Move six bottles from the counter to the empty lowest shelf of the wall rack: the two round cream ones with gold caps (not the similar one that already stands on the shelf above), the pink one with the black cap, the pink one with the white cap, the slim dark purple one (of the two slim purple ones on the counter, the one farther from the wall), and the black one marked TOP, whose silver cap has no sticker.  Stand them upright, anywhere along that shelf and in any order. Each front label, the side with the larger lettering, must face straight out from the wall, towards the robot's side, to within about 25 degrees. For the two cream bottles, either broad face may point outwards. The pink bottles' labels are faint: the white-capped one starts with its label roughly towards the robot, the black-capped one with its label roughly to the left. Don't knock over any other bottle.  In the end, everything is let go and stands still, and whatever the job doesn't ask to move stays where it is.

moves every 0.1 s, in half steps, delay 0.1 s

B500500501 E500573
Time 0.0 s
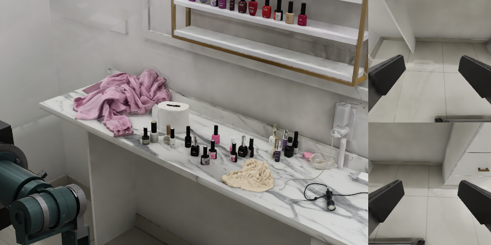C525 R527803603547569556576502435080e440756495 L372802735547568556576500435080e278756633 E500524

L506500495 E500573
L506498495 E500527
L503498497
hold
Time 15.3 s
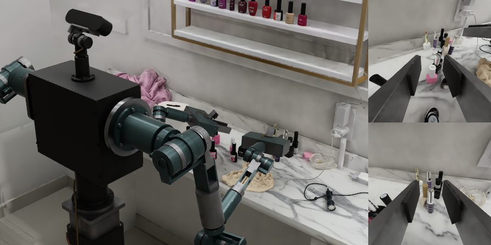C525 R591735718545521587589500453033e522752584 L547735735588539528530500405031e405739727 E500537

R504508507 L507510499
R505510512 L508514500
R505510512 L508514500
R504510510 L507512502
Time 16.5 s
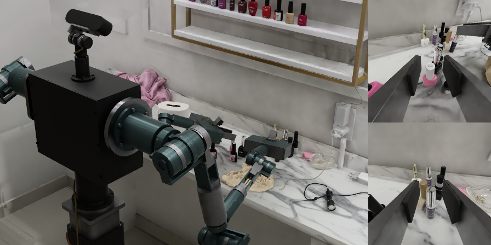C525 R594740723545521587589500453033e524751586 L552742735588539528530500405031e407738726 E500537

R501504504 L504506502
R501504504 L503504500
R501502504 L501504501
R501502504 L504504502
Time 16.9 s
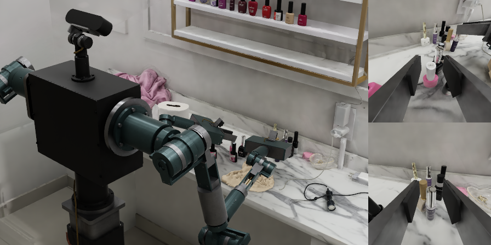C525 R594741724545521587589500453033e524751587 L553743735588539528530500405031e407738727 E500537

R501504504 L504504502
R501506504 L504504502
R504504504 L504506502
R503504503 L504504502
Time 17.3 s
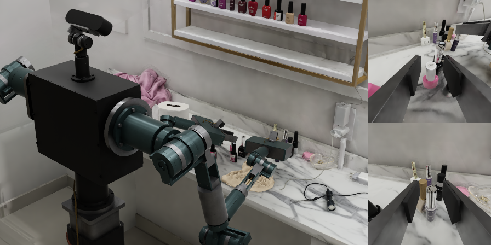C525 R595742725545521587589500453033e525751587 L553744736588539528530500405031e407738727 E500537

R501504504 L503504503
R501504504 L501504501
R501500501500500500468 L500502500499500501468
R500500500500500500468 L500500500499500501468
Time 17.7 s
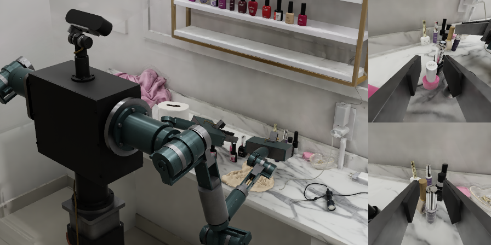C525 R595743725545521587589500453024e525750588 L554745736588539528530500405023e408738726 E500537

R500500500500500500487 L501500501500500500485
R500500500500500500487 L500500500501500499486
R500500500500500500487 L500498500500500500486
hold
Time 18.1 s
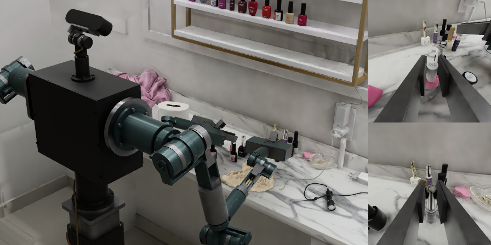C525 R595743726545521587589500453014e525750588 L554745736588539528530500405015e408738727 E500537

hold
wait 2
R500488500 L500486500
R500476500 L500472500
R501450501 L501438499
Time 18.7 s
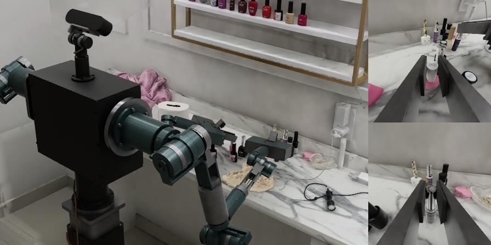C525 R594742726545521587589500454014e525750589 L554744736587540528531500405015e409737727 E500537

R501428501 L501410499
R500412500 L500398506
R499408501 L497398511501498499490
R500404503503502500490 L490402528503494497490
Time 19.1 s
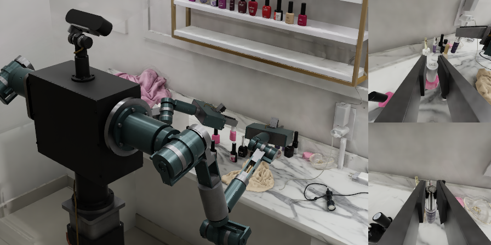C525 R594727726545522587589500454014e525748594 L554726737587540528531500405015e413732731 E500537

R500404503503506500490 L484406542500492497490
R497404506503508500490 L479412551500488497490e516458542
R495406507501510501490 L478412556501488499490e515454549
R495404507501510501490 L476412557501488499490
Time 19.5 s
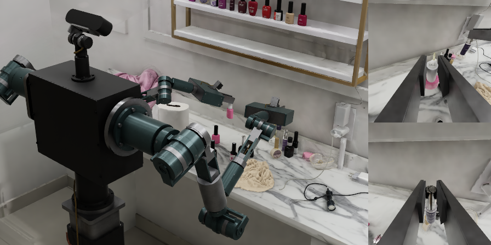C525 R594707726549521585587500450014e525744606 L550706746585539535538500407015e417724737 E500537

R494402508503510500490 L475412558501486499490
R494402508503510500490e520458552 L476414557503488497490e511446544
R493402507501510499490e533454545 L476412557502488496490e507440553
R495402507500510497490 L476410560501488499490
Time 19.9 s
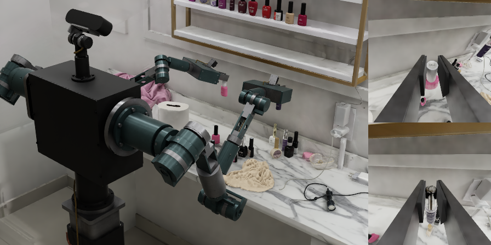C525 R594687728556522580582501443014e525735619 L544688758582538543547500412015e420714745 E500537

R494404508503508500490 L475412558501488499490
R493402507503508500490e538440544 L475412558500488497490
R494402505500510500490e551434538 L476414557501488499490e502428544
R498402507500510497490 L476414557503486497490e499422544
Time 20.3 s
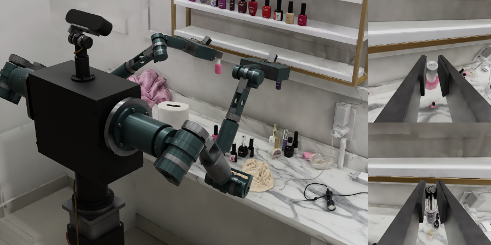C525 R593667729561522576578502437014e531723629 L539670771578537550555499416015e423702751 E500537

R500404508501508499490 L476410557503486497490
R502412511e544426528 L491410543501492499490
R508416515e556426517 L503410533
R511438509 L505430520
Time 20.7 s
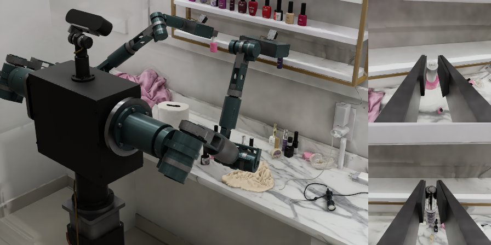C525 R593649731565522573575501433014e537709637 L535652782574536557561500421015e424688757 E500537

R507462507 L507452510
R503484503 L504476504
R500494500e516492494 L500492500
Re516496494
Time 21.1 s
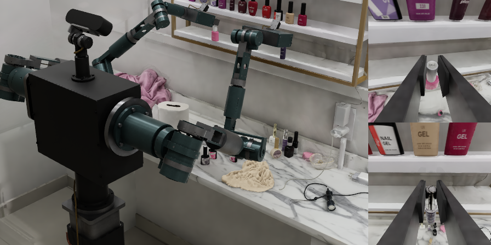C525 R594642733565521573575501433014e541702639 L536644784574536557561500421015e426680757 E500537

hold
hold
hold
R508502506500502500490 L507502507
R514504512 L515506513
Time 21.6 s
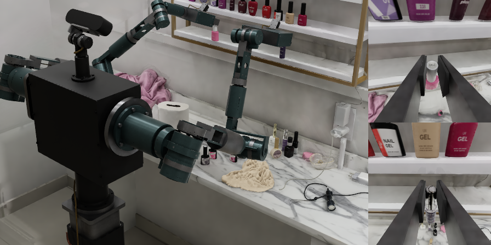C525 R594642733565521573574501433014e543701638 L536644784574536557561500421015e426680757 E500537

R515504513 L516506515499498501490
R516504512e526490490 L513504515
R511502506e529490487 L508502509
R513502505 L508502509
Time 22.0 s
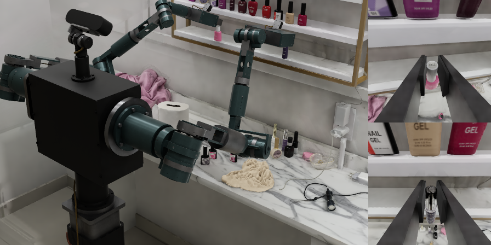C525 R597643735566521573574501433014e545700638 L539645787573536558562500422015e427679756 E500537

R511502509500502500490 L511502512
R508502509 L509502510
R508502509 L508502509
R510502508e517492492 L508502509
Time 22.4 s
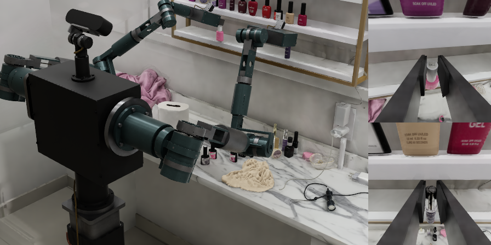C525 R600643737566521572574501432014e547699637 L541645790573536558562500422015e427678756 E500537

R508502506e519492491 L507502507
R508500506 L505502506
R504502504 L506500503
R503502503 L504500504
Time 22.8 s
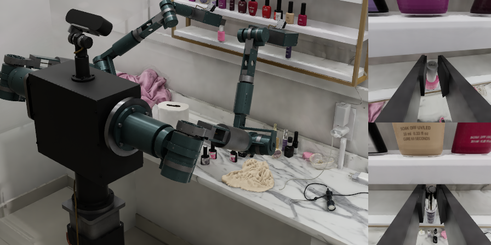C525 R601643739566521572574501432014e549698636 L543646791573536558562500422015e427677756 E500537

R504500504 L504500504
R507502505 L504502504
R506502503 L504502504
R504500504e512494495 L507500505
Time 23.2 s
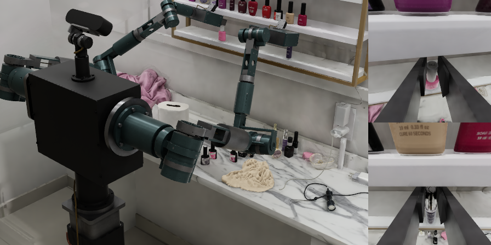C525 R601644740566521572574501432014e549697636 L544646792573536558562500422015e427677756 E500537

R504500504e513492494 L506500503
R504500502 L503500503
R503504503 L503502503
R503506503 L503504503
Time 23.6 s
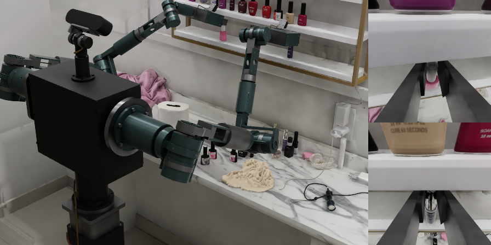C525 R602644740566521572574501432014e550697636 L545646793573536558562500422015e427677756 E500537

R501506501 L503506503
R501506501 L503508503
R503506503 L501506501
R504504502 L501504501
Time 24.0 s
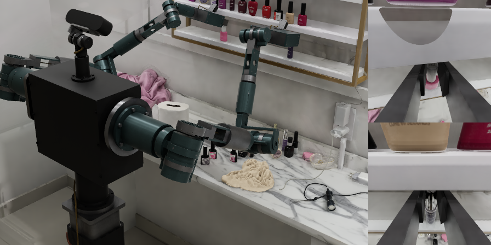C525 R603644741566521572574501432014e550697636 L545647793573536557562500421015e427677756 E500537

R500502500500500500516 L501502501500500500515
R500502500500500500516 L500502500500500500515
R500500500500500500507 L500502500500500500506
hold
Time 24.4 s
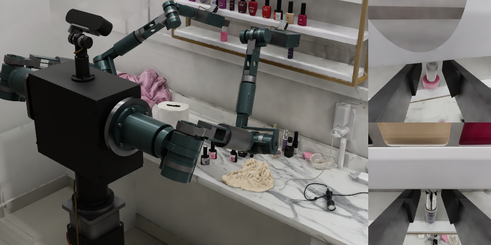C525 R603645741566521572574501432030e550697636 L545647794573536557562500421029e427677756 E500537

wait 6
R492500491 L490500492
R484500482 L482500486
R483500481 L481500485
R487500485 L484500488
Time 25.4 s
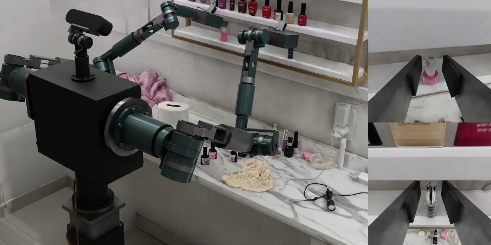C525 R601645739566521572574501432030e550698635 L543647791573536557562500421029e427679756 E500537

R485500484 L482500486
R483502481 L480500483
R483502481 L480500483
R488502487 L486502488
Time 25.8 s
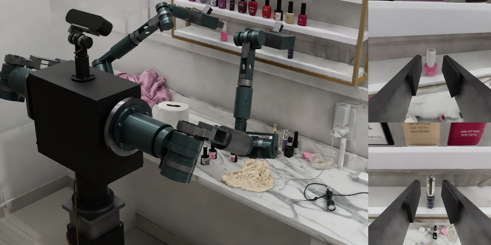C525 R597645735566521572574501432030e550701634 L539647788573536557562500421029e426681757 E500537

R492510488500496500500 L489508488499504499500
R489518485500494500500 L485514487
R492518485500496500500 L485514489500504500500
R498520491500494500500 L492518491500508500500
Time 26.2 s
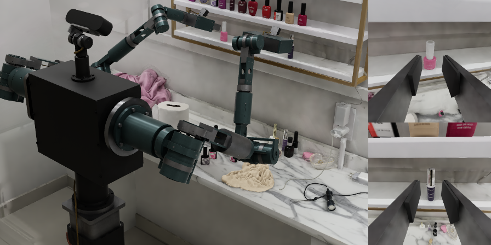C525 R594647732564520574575501434030e551704632 L536649785575536556560499420029e424685758 E500537

R502526496499492501500 L496522493499510501500
R503528494499490501500 L496526493499510501500
R502522496499492499500 L496518496500508500500
R503522494499494499500 L497520497500508500500
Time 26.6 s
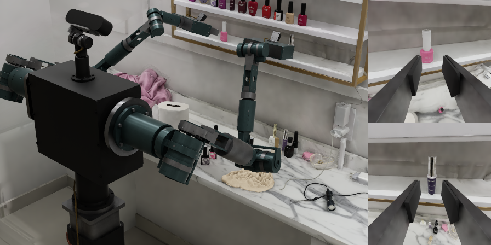C525 R594652731559521578580501439030e552709628 L535654784578537550554499416029e421690760 E500537

R502526496500492500500 L499524496500510500500
R502530496499492501500 L499528496500510503500
R504524496499494501500 L497522497500508503500
R503522497500492500500 L497520497500508500500
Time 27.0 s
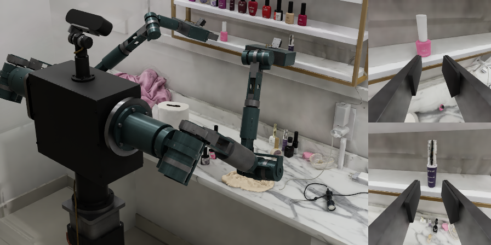C525 R594658730554522581583501444030e554713623 L535659782582537544548500412029e417694761 E500537

R502526496500492500500 L499526496500510500500
R505530493499492501500 L497530494499512501500
R502524496497492500500 L497522497499508501500
R504522496499494499500 L497520497500508500500
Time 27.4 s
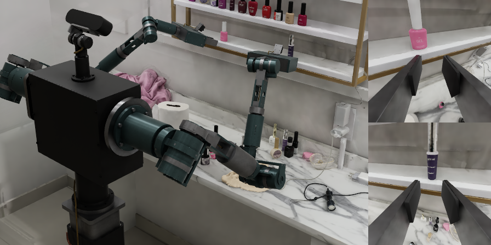C525 R595663729549522584586501450030e555717619 L534664781585538538541499409029e414698762 E500537

R502526496500492500500 L497524494500510500500
R502530496499490501500 L497528497499510501500
R504524496500492500500 L497522497499510501500
R504522496500494500500 L497522497501508501500
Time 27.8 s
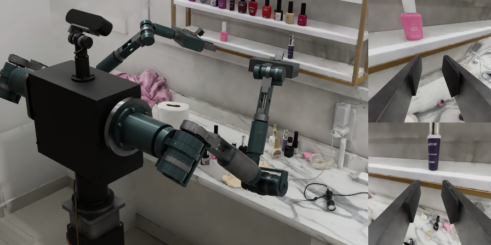C525 R595668729543522588590501456030e557720614 L534669780587538531534499406029e410702763 E500537

R503528494499492501500 L499524496501510501500
R503528494497490500500 L497528494499512501500
R504522496499494499500 L497522497500508500500
R502522496500494500500 L497522497500508500500
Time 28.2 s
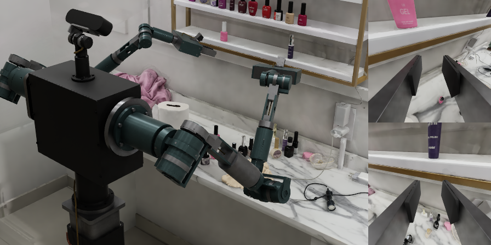C525 R595673728538523590592501461030e558723609 L534674779589539524526499404029e407704765 E500537

R502528496499492501500 L497524494499510501500
R503530494499492501500 L497526497501510501500
R502524496500492500500e513506472 L497520497501508501500
R504524496499492499504e513504472 L497522497499508501505e492514497
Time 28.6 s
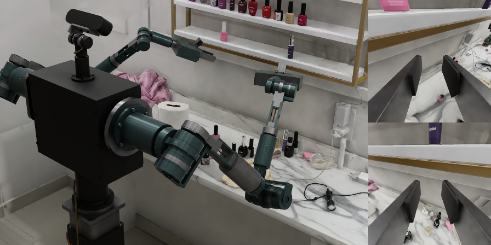C525 R595678727532523592594501467030e559725604 L533679778590539518519500402029e403707765 E500537

R504526496499492499500 L499524496500510500505e489516497
R503528494499492501500 L497528494500510500500
R503524494499494501500 L497522497499508501500
R503524497500494500500 L497522497499508501500
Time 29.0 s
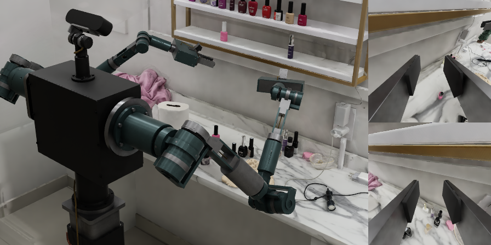C525 R595684726526524594596501473034e561727599 L533684776591540511512499401034e401710765 E500537

R502526496499490499500 L499524496501510501500
R503528494499490499500 L497526494501512501500
R504524496500494500500 L497520497500508500500
R502524496499494501500 L497522497499508501500
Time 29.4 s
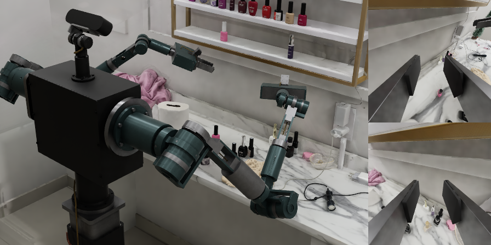C525 R596689726520524595598501479034e562728594 L533688775592540503504500400034e398711766 E500537

R502526496497492500500 L497526494500510500500
R502528496500490500500 L497526497500510500500
R502524496500492500500 L497522497500508503500
R504524496497494500500 L499520499501508501500
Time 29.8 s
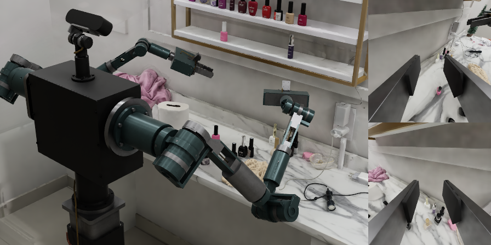C525 R596694725514524596599501486034e563729591 L532693774591540496496499400034e395712767 E500537

R502526496500492500500 L499524496500512500500
R502528496500490500500 L496528496499512501500
R502524496497492500500 L497520497500508500500
R502522496499494499500 L499520496501508501500
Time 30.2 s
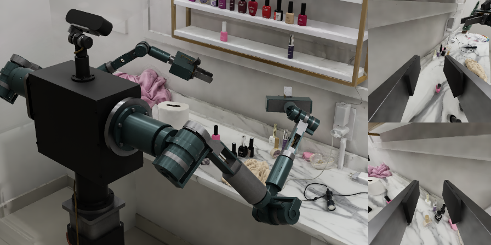C525 R596699724508524597600501492034e563730588 L532698773591541489488499401034e393712767 E500537

R502526496500492500500 L497526494501510501500
R503530494499492501500 L497526497500510500500
R504524496499494501500 L499520499499508501500
R503522497500492500500 L497520497500508500500
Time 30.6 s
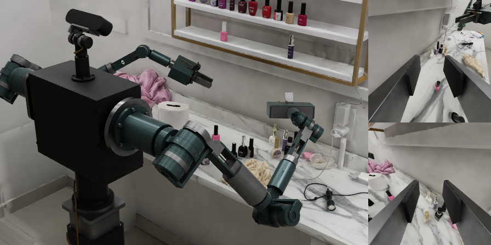C525 R597705723502525597600501498034e563730586 L532703771589541482481499402034e392713768 E500537

R500526497500490500500 L497524494500510500500
R502530496499492501500 L497526494500510503500
R502522496499494499500 L499520499501508501500
R502522496499492499500 L499520496500508500500
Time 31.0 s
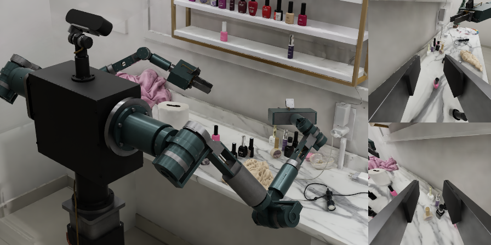C525 R596710722495526597600501504034e563731586 L531709770587542476474499403034e392713768 E500537

R502524496500490500500 L497524494500510500500
R503526497500492500500 L499524496500512500500
R503522497500494500500 L500520497500508500500
R502522496499492501500 L499520496500508500500
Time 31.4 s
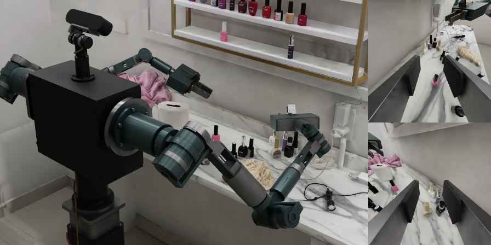C525 R597715721490526596599500511034e563731586 L530714770585543470467500406034e392713767 E500537

R502526496499492501500 L497522494501510501500
R502528496500492500500 L499524496500510503500
R500522497500492500500 L499520496500508500500
R501522499500492500500 L499518496500508500500
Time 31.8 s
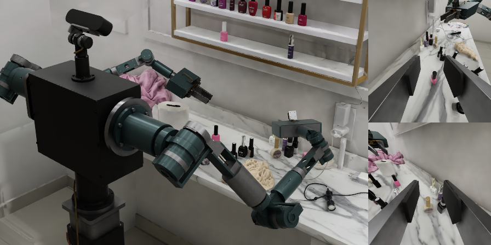C525 R597721720483527595599501517034e562731586 L530719768583543464460500408034e393713767 E500537

R503522497499492499500 L499522496500510500500
R502522496499492499500 L499524496500510500500
R502522496500494500500 L499520496500510500500
R501512499 L499510499
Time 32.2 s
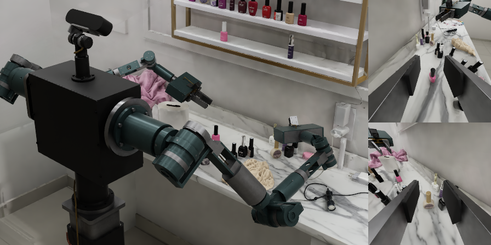C525 R597726719478527594597500523034e562730587 L530724767579543458453500412034e395713766 E500537

R500510500500496500500 L501508499500502500500
R500514500 L502514496500504500500
R500514503500496500500 L502514496500506500500
R499514501 L502512496
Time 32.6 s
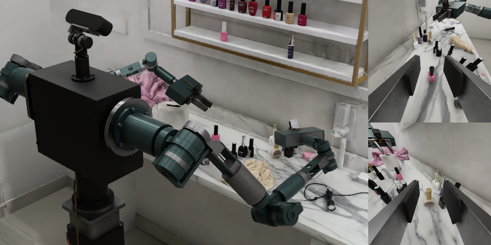C525 R598730719475528593597501526034e562730588 L530727766578543455450500413034e396713765 E500537

R500512500500496500500 L502510496501504501500
R500512500 L500512497
R500506503 L500506500
R498506504 L503506497
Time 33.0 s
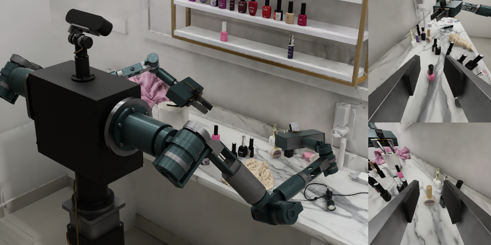C525 R598732719473527592596501528034e562730590 L530729766576544453448500415034e398713765 E500537

R498506504 L506506497e510504491
R500506506 L503506497
R500506506500498500500 L503506497
R497504506 L503506497
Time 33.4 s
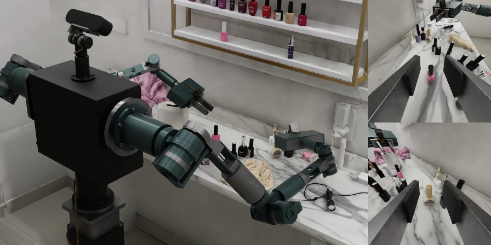C525 R597733720473527592596501528034e562730590 L531730765576544453448500415034e399713764 E500537

R498502504 L503506497
R498504504 L503506497
R498504504 L503504497500502500500
R498504504 L501504499
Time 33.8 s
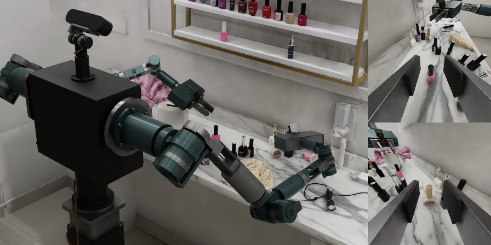C525 R597734721472527592596501529034e562730592 L531732765576544453448500415034e399714763 E500537

R498506504 L503506500
R498504504 L504504499
R498504504 L503504497
R498504504 L503504497
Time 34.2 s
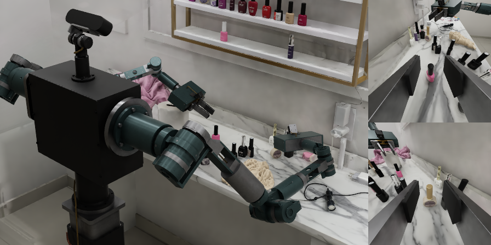C525 R597735722472527592596501529034e561730592 L532733764576544452447499415034e400714763 E500537

R498504504 L501504499
hold
hold
hold
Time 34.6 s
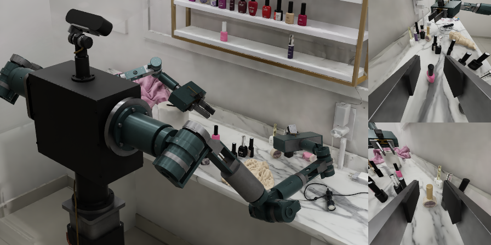C525 R596736723472527592596501529034e561730593 L532733764576544452447500415034e401714762 E500537

hold
R497508506 L506508497
R494514514 L509518495
R491516517500498500500 L509522492
R492514515 L510520493
R497508508 L506512495
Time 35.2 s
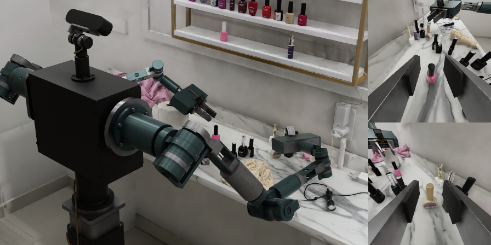C525 R595739725472527592596501529034e560730595 L534737763576544452447500415034e402714761 E500537

R497508508 L504510496
R497512511 L507514496
R495510510 L507514496
R497508508 L506512495
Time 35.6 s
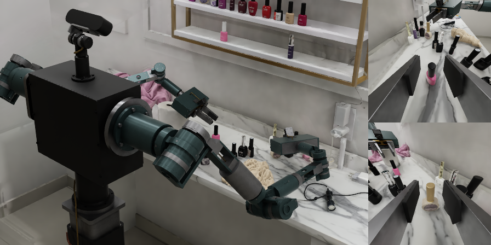C525 R595741727471527592596501530034e559730597 L535739763576544452447500415034e403715760 E500537

R497508508 L506510495
R497508508 L504510496
R497506508 L504508496
R498506507 L506508497
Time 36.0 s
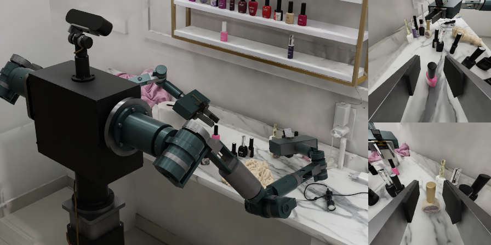C525 R594743729471527592596501530034e558730598 L536742762576544452447500415034e404715759 E500537

R497506506 L506508497
R497506506 L503506497
R500506506 L503506497
R498504504 L503506497
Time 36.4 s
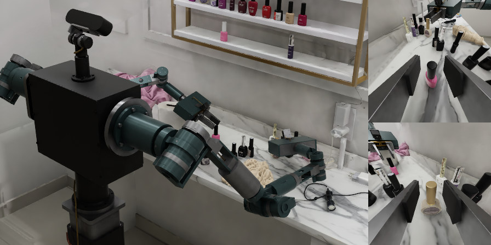C525 R593744730471527592596501530034e558729600 L537743761576544452447500415034e405715759 E500537

R498504504 L503506497
R500502503 L501504499
R498502504 L503502497
R498504504 L503504497
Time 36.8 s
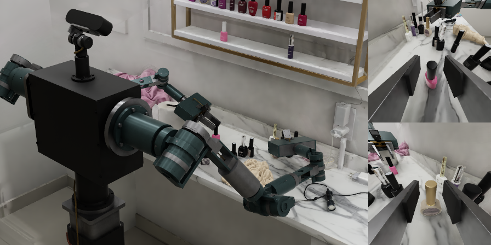C525 R593745731471527592596501530034e557729601 L538744761576544452447500415034e406715758 E500537

R498504504 L504506499
R498504504 L504506499
R498504504 L503504497
R498504504 L503504497
